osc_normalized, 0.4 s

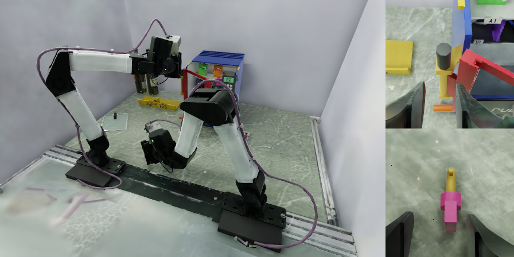R 122 140 21, 52 78 -35, 83 -56 -2, 41. L 374 114 300, 97 2 -23, 2 -100 1, 24. Camera -447 -266 627, 77 29 -58, 35 -94 0

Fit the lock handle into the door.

[0.000, -0.001, 0.002, -0.003, 0.001, 0.003, 0.05, 0.000, 0.000, 0.000, 0.000, 0.000, 0.000, 0.46]
